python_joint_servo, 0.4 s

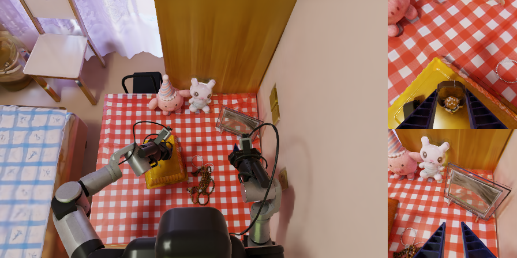R joints -12 -8 -8 -138 -14 87 -93, 446 -226 250, 82 11 -57, 14 -99 1, 24. L joints -60 49 -68 -88 54 39 67, 502 82 98, 47 -39 -79, -64 -77 0, 41. Camera 79 -30 1334, 38 -1 -93, -4 -100 -1
right.servo_j([-0.203, -0.132, -0.134, -2.407, -0.252, 1.513, -1.627])
right.gripper.move(0.024)
left.servo_j([-1.055, 0.858, -1.188, -1.532, 0.938, 0.687, 1.168])
left.gripper.move(0.041)

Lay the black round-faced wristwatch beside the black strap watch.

left.servo_j([-1.052, 0.848, -1.194, -1.511, 0.946, 0.667, 1.190])
left.gripper.move(0.059)
